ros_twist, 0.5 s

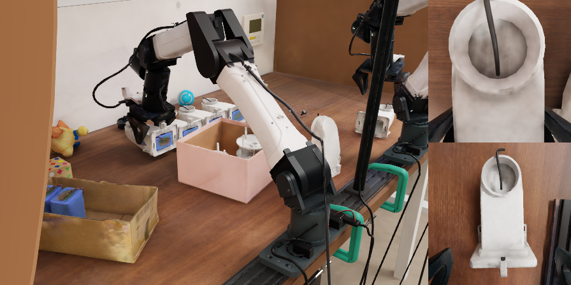R 141 -379 117, 1 -29 -96, -100 -4 0, 89. L 532 136 47, 27 2 -96, 1 -100 -1, 63. Camera -289 807 480, 61 -69 -40, -75 -66 -1

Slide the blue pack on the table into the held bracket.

right_twist: {linear: {x: 0.000, y: 0.000, z: 0.000}, angular: {x: 0.00, y: 0.00, z: 0.00}}
right_gripper: {position: 0.090}
left_twist: {linear: {x: 0.001, y: -0.001, z: -0.026}, angular: {x: -0.01, y: -0.02, z: 0.00}}
left_gripper: {position: 0.022}
